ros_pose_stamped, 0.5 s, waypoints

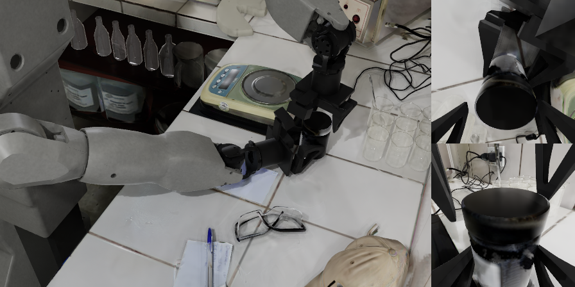R 560 303 36, 64 77 -8, 77 -64 1, 63. L 568 310 97, 1 1 -100, -96 27 0, 79. Base. Head 0 59. Camera 728 -557 859, -31 65 -70, 90 43 0
right_pose: {position: {x: 0.5601, y: 0.3032, z: 0.0358}, orientation: {x: -0.664, y: -0.314, z: -0.616, w: 0.285}}
right_gripper: {position: 0.0625}
left_pose: {position: {x: 0.5676, y: 0.3103, z: 0.0974}, orientation: {x: -0.603, y: 0.798, z: 0.002, w: 0.006}}
left_gripper: {position: 0.0793}
base: {forward: 0.0000, left: 0.0000, turn_left: 0.000}
head: {pan: 0.000, tilt: 1.036}

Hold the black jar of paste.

right_pose: {position: {x: 0.5610, y: 0.3022, z: 0.0376}, orientation: {x: -0.664, y: -0.313, z: -0.616, w: 0.285}}
right_gripper: {position: 0.0218}
left_pose: {position: {x: 0.5700, y: 0.3104, z: 0.1015}, orientation: {x: -0.761, y: 0.649, z: 0.000, w: 0.006}}
left_gripper: {position: 0.0809}
base: {forward: -0.0001, left: 0.0000, turn_left: 0.000}
